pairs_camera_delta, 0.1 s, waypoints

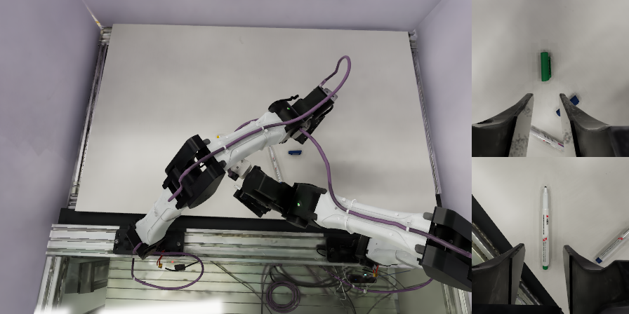R 54 108 813, -45 -7 89, 57 -79 23, 44. L 190 -82 874, 37 -14 92, 75 63 -21, 33. Camera 880, -1 -30 -96

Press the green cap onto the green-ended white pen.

R: position x=+0 y=+0 z=+0 rotation rx=+0.0 ry=-0.1 rz=+0.5 grip=+1 | L: position x=+3 y=-9 z=-5 rotation rx=+1.7 ry=+0.9 rz=-1.5 grip=+1
